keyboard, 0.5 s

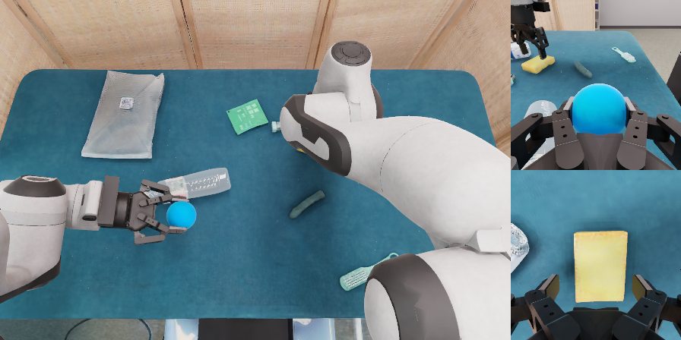R 170 796 400, 0 100 0, -43 0 -90, 85. L -159 710 165, 93 37 0, 1 0 -100, 51. Camera 847, 1 93 36, 100 -1 0

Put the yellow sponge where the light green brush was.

R> d1 f1 x1 L> x40
